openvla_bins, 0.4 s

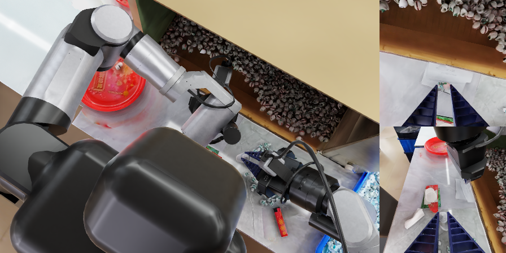R 140 75 1020, -70 -34 63, 54 -83 15, 16. L 66 -50 1113, 9 -15 98, 96 28 -4, 23. Camera 1139, 0 -18 -98

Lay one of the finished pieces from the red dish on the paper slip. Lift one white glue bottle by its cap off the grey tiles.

128 128 128 128 128 128 23 151 141 154 116 127 154 41
